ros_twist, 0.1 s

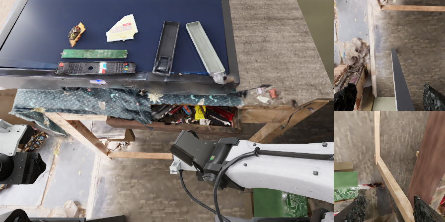R 200 -113 -47, 35 -9 -93, 94 3 35, 49. L 154 349 42, 20 -1 -98, -3 -100 0, 65. Camera 59 -2 550, 44 1 -90, 0 -100 -1

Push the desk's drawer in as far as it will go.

finished: true
